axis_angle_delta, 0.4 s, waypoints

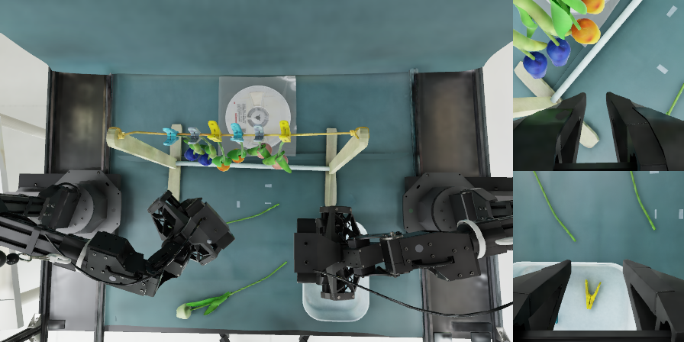R -69 -96 295, -8 48 -87, 100 0 -9, 37. L 9 117 247, 54 -22 -81, -70 -64 -30, 14. Camera 7 -20 975, 10 4 -99, 1 -100 -3

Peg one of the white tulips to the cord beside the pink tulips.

right position: -3.0 -4.3 -15.7; rotation: -0.92 -0.18 -0.34 18.7; gripper: 3.8
left position: -0.1 5.3 -8.7; rotation: 0.55 0.81 -0.19 28.7; gripper: 1.5
